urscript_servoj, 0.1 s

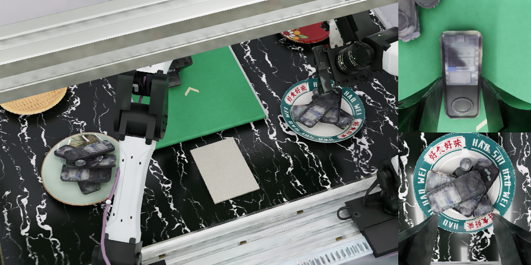R joints 7 66 49 -39 3 6, 268 -278 136, 56 0 -83, 0 -100 0, 64. L joints -30 147 131 -44 -17 -26, 527 45 45, 57 1 -82, 1 -100 -1, 47. Camera -522 323 1198, 57 -20 -80, -33 -94 0
servoj([0.1204, 1.1475, 0.8537, -0.6872, 0.0530, 0.1001]) # right
rq_move(68) # right
servoj([-0.5288, 2.5610, 2.2942, -0.7681, -0.2992, -0.4529]) # left
rq_move(118) # left

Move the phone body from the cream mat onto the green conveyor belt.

rq_move(66) # right
rq_move(54) # left
